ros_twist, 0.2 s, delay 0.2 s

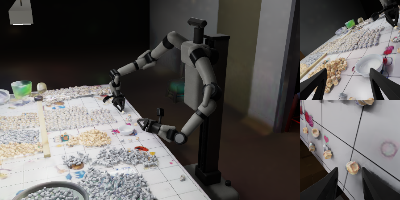R 415 -239 29, -11 71 -70, 19 -68 -71, 33. L 409 195 114, 51 -86 6, -75 -47 -47, 59. Camera 887 1715 825, -31 -89 -34, -95 33 0

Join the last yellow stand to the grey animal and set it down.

right_twist: {linear: {x: 0.001, y: -0.008, z: 0.063}, angular: {x: 0.02, y: 0.01, z: -0.01}}
right_gripper: {position: 0.060}
left_twist: {linear: {x: 0.000, y: 0.000, z: 0.000}, angular: {x: 0.00, y: 0.00, z: 0.00}}
left_gripper: {position: 0.060}
